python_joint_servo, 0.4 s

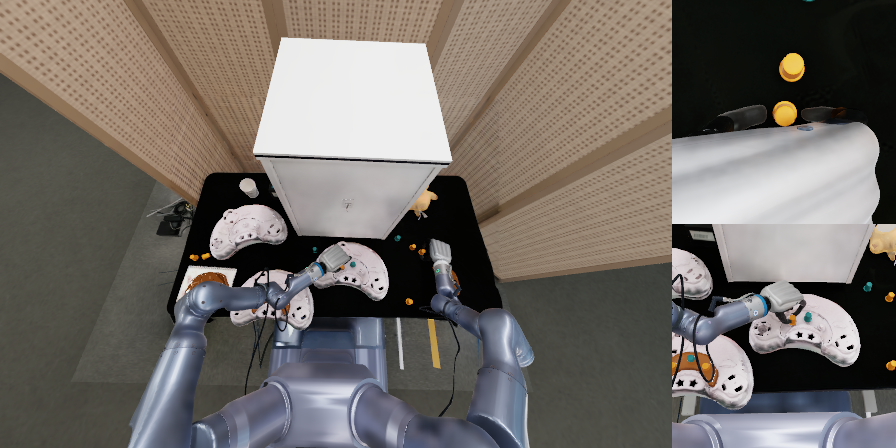R joints 36 -94 0 -52 -37 46 -7, 446 -434 16, 13 32 -94, 93 -36 0, 33, tips 5 100 112, -7 129 139, -14 88 86, -30 82 72, -47 87 67. L joints -67 -108 -5 -70 58 38 22, 371 -63 53, -22 -26 -94, 76 -65 1, 16, tips -14 108 108, -3 124 138, 8 84 88, 24 83 75, 41 91 65. Camera 222 -24 901, 37 -1 -93, 0 -100 2
right.servo_j([0.627, -1.633, 0.006, -0.907, -0.639, 0.799, -0.123])
right.gripper.move(0.033)
right.move_thumb(0.005, 0.100, 0.112)
right.move_index(-0.007, 0.129, 0.139)
right.move_middle(-0.014, 0.088, 0.086)
right.move_ring(-0.030, 0.082, 0.072)
right.move_little(-0.047, 0.087, 0.067)
left.servo_j([-1.162, -1.880, -0.081, -1.225, 1.008, 0.671, 0.383])
left.gripper.move(0.016)
left.move_thumb(-0.014, 0.108, 0.108)
left.move_index(-0.003, 0.124, 0.138)
left.move_middle(0.008, 0.084, 0.088)
left.move_ring(0.024, 0.083, 0.075)
left.move_little(0.041, 0.091, 0.065)

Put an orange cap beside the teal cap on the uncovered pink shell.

right.gripper.move(0.039)
left.servo_j([-1.160, -1.896, -0.079, -1.201, 1.020, 0.666, 0.371])
left.gripper.move(0.000)
left.move_thumb(-0.014, 0.108, 0.109)
